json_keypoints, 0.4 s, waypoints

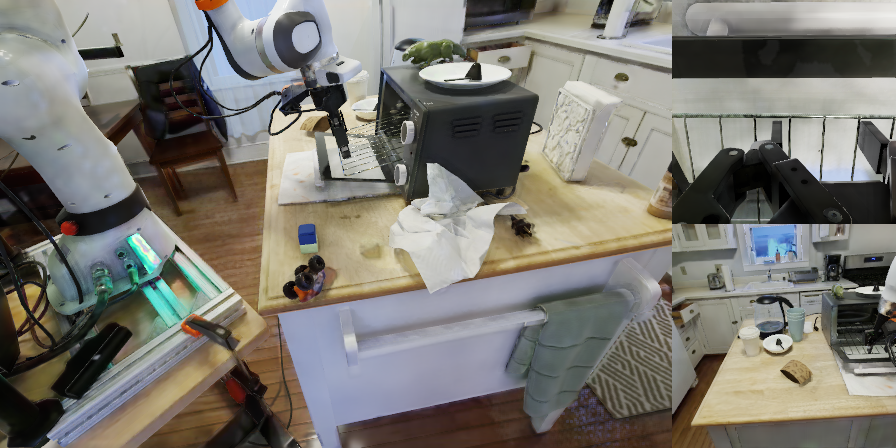R 491 -117 59, 14 -13 -98, 64 77 -1, 59. Camera -41 -652 404, 53 60 -60, 70 -71 -9
{"arm": {"points": [473.7, -100.7, 176.8, 465.8, -147.2, 59.5, 516.1, -86.2, 58.6]}}

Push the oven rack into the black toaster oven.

{"arm": {"points": [474.0, -99.6, 172.3, 466.8, -146.5, 55.1, 518.3, -86.0, 54.7]}}
